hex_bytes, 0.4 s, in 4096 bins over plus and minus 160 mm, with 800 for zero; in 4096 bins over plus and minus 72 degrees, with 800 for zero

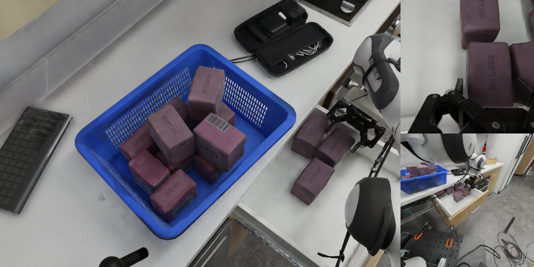R 350 934 497, -41 85 -33, -72 -9 69, 77. Camera 851, -4 87 50, 100 4 0

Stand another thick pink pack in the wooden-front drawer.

B1390760574880F93900F
